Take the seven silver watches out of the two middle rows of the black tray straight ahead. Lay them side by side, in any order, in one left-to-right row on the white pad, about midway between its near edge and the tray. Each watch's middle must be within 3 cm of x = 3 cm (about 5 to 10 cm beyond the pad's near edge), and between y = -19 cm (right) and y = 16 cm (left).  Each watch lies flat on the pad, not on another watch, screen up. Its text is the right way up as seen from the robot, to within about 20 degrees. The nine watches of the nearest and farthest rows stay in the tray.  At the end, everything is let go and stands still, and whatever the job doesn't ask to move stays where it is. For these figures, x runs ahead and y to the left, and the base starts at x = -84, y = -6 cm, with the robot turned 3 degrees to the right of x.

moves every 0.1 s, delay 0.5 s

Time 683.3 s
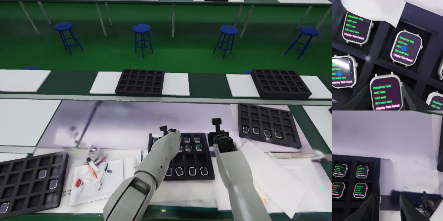C551 R566700371510573567599483504031e567655226 L500736375486596525592504538035e474643265 E500551

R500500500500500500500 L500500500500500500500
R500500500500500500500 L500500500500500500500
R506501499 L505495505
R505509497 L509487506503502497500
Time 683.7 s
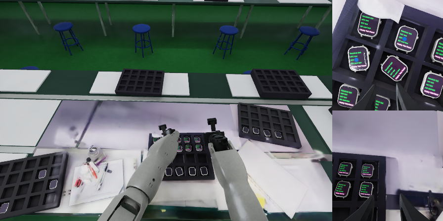C551 R561703371510576564599483504031e565655228 L496733366487596527594503534025e468648256 E500551

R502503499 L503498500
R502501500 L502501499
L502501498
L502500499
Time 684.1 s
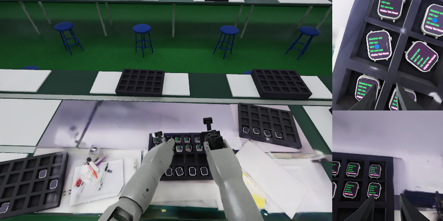C551 R559706371511578562599483504031e563655230 L494732363487595528595503533025e465650251 E500551

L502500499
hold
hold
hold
